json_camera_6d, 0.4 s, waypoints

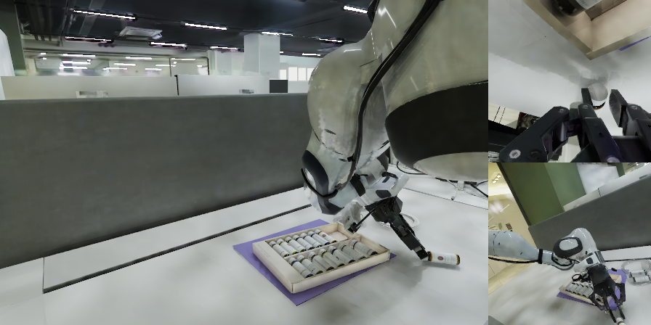R 424 212 684, 62 79 -2, 28 -20 94, 20. Camera 404, -2 -97 -23
{"arm": {"position": [0.424, 0.212, 0.684], "rotation": [-0.735, 0.585, 0.342, 0.279, -0.198, 0.940], "gripper": 0.020}}

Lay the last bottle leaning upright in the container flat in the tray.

{"arm": {"position": [0.417, 0.206, 0.698], "rotation": [-0.734, 0.577, 0.358, 0.279, -0.225, 0.934], "gripper": 0.000}}
